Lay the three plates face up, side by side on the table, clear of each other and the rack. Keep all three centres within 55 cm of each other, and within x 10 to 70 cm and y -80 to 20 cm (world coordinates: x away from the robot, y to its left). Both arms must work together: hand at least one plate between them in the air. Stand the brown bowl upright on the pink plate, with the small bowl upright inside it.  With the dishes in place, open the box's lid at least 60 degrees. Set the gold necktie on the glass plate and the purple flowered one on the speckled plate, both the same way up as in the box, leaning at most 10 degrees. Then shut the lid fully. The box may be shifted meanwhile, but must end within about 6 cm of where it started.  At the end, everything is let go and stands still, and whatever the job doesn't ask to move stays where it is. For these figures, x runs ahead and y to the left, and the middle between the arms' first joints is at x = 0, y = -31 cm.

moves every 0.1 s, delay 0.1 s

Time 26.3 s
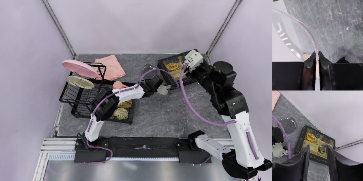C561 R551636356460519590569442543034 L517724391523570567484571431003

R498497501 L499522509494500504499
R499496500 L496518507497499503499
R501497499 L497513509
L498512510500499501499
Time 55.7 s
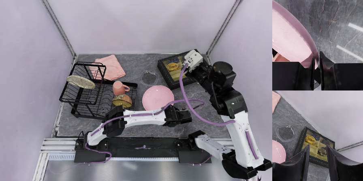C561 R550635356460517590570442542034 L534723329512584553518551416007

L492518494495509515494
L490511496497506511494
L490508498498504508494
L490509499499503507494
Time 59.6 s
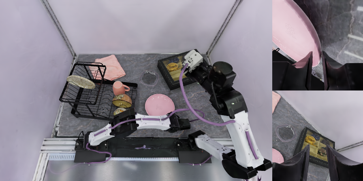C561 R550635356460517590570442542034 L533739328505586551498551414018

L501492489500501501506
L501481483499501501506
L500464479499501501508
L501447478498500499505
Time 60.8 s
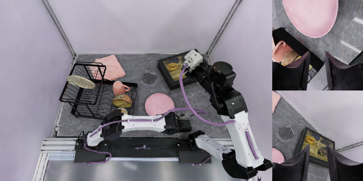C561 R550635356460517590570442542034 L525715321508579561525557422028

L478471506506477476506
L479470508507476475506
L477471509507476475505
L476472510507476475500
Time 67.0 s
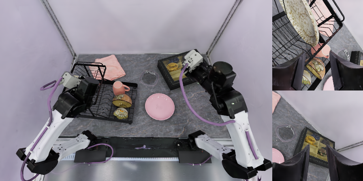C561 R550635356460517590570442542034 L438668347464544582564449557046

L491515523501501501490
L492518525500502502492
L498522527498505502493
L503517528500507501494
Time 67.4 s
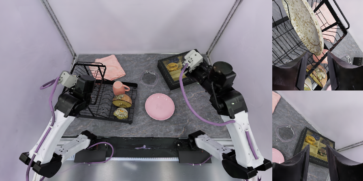C561 R550635356460517590570442542034 L433671352459544580563450559036

L504514523500507500494
L504514517499505500500
L508509511499506500481
L508508507499505500482
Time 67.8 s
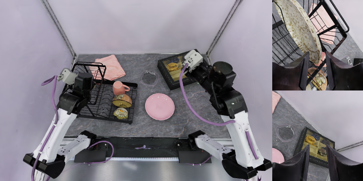C561 R550635356460517590570442542034 L433673357462542582564449557026

L505509505499504500486
L504510504498503500500
L504511504498502500500
L503510503
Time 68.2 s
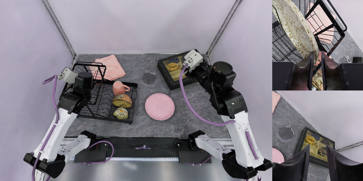C561 R550635356460517590570442542034 L434674358463543583566449556013

L502505502
L501502501500501500488
L501500500500500500488
L500500500500500500493
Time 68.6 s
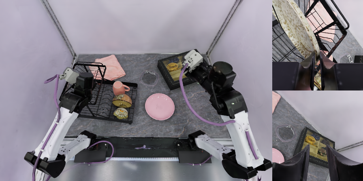C561 R550635356460517590570442542034 L434675358464544582566450556005

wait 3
L501493500
L501487500
L501474500
L500460499
L501442498
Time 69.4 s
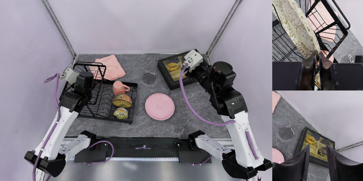C561 R550635356460517590570442542034 L434674359463547580566453558005

L502429497504500499496
L500439494506500499496
L496463492504499500497
L493487490
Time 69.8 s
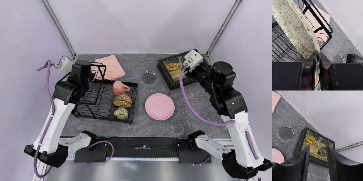C561 R550635356460517590570442542034 L436659360466545583567449555005

L493492492
L495489495502497501497
L495487497504497500497
L496486497504497500497
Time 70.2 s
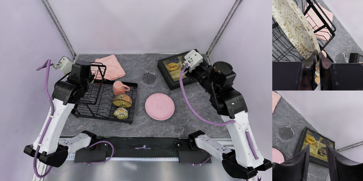C561 R550635356460517590570442542034 L436660359465548581567453557005

L496486499505497500497
L496489499504498500497
L496494499503498500497
L498497500
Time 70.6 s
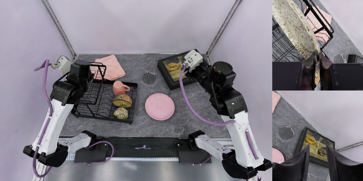C561 R550635356460517590570442542034 L435657358464545582567451556005

L499497500
L500499500
L501499501
hold
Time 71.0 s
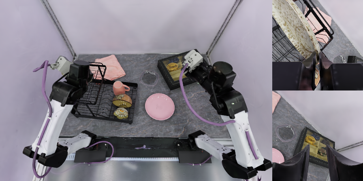C561 R550635356460517590570442542034 L434657358463544582566451557005

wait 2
L516498500
L530495498
L540494496
L540499495498499502497
L534505493497497505497
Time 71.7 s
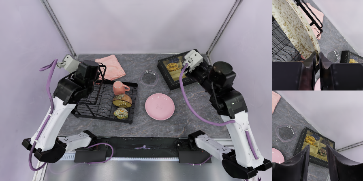C561 R550635356460517590570442542034 L449653358470542585568446550005

L524507492497497507497
L519508492499501512497
L514509493501505518497
L514509494503509522497
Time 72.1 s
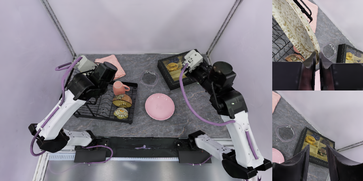C561 R550635356460517590570442542034 L460653357473541587572448547005

L517513497503513526497
L521516499503515528497
L523514500504516528497
L527512500506516528497
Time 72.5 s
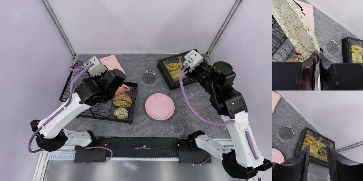C561 R550635356460517590570442542034 L469657355481533592587462532005

L529513500506516528497
L531514500506517528497
L532515501506517527497
L534516501506517527497
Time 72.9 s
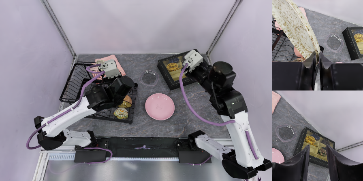C561 R550635356460517590570442542034 L479660355493525597597480513005

L536517501506517527497
L539518501506518527497
L541522501506518528497
L543526501506519528497
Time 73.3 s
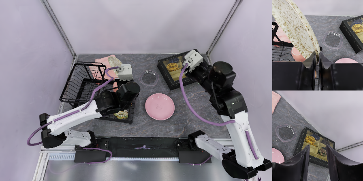C561 R550635356460517590570442542034 L490663354505518598600499495005

L546527500505520527497
L536522500503516521497
L538523499503517520497
L540525498503518521497
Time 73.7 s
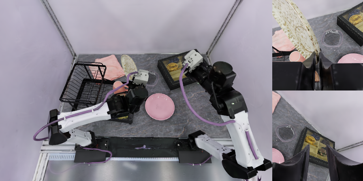C561 R550635356460517590570442542034 L500667355515515598597518483005

L534524498502516518497
L539528497502518520497
L542530497502520521497
L535525497502517518497
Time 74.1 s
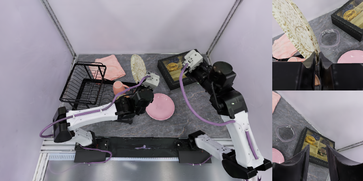C561 R550635356460517590570442542034 L509671355524515596591532472005

L540528496502519519497
L542528496503520520497
L536522496503518516497
L540524496503519517497
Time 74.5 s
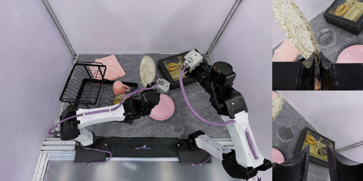C561 R550635356460517590570442542034 L519678355534518592579547462005

L543522495503520517497
L537516496503518514497
L542517496503519515497
L545514495504520515497
